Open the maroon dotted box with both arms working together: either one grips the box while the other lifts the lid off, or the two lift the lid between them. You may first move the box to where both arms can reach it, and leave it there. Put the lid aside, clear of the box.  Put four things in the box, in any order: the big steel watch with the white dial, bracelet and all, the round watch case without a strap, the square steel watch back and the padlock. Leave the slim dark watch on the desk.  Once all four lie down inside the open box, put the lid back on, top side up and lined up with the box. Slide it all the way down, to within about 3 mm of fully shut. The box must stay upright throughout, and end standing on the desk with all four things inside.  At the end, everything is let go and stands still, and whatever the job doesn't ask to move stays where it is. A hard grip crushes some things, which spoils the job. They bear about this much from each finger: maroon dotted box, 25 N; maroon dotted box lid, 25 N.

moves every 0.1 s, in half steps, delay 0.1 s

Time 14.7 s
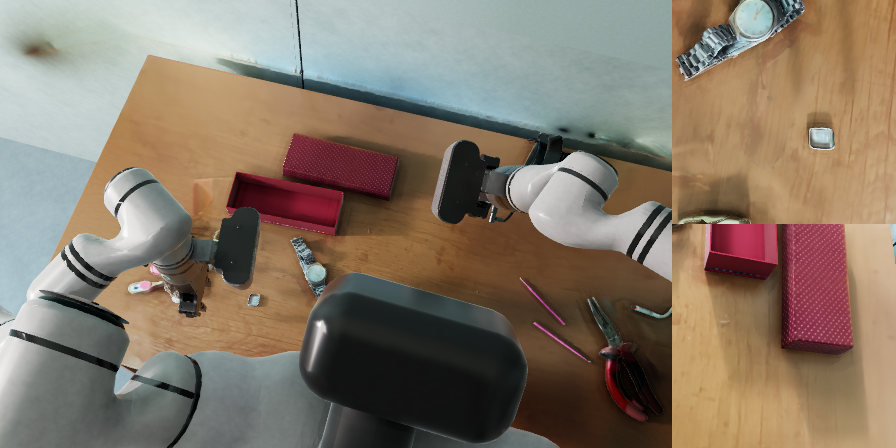C568 R550732360486589544521459589023e599646290 L451745321500600500489500401033e415678287

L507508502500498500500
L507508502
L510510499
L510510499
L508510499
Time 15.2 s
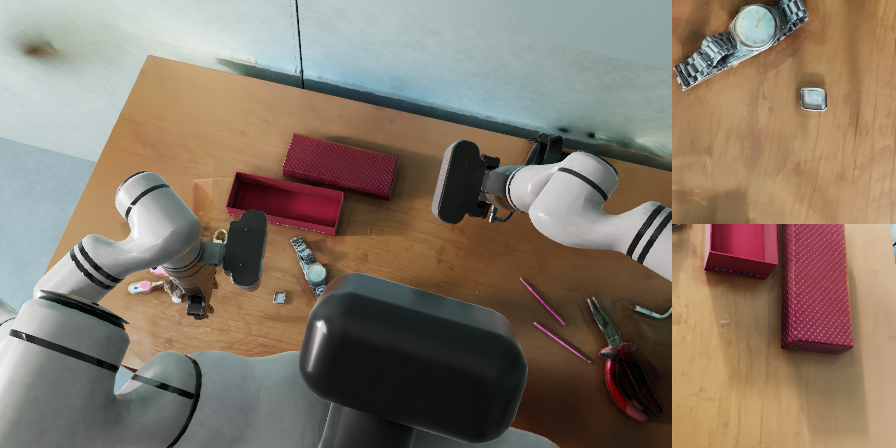C568 R550732360486589544521459589023e599646290 L453747320500600500490500401033e415678288

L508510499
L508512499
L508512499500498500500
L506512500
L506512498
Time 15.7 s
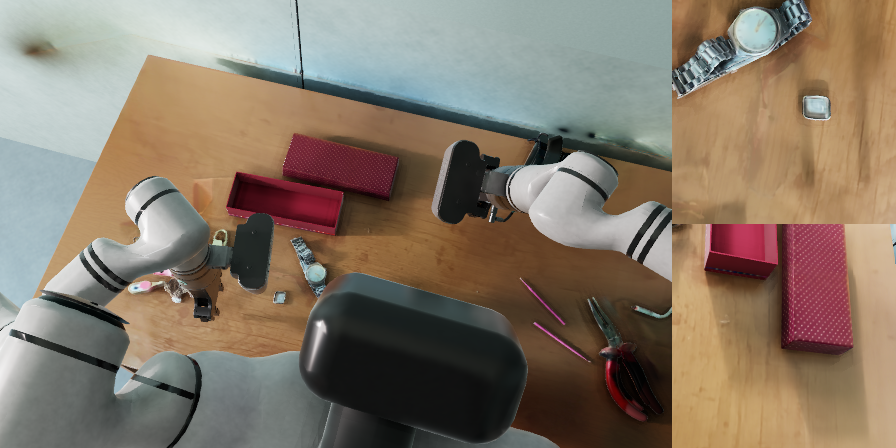C568 R550732360486589544521459589023e599646290 L455750320500600500490500400033e417679287

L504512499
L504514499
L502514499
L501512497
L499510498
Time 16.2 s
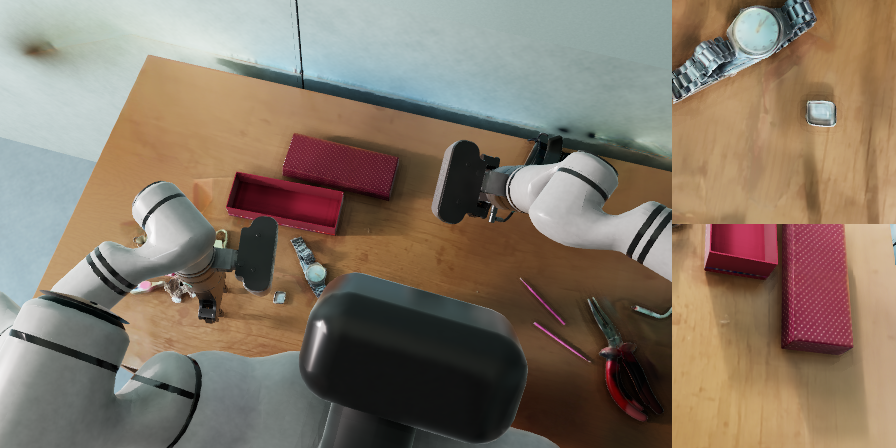C568 R550732360486589544521459589023e599646290 L456753321500600500491500400033e418679287

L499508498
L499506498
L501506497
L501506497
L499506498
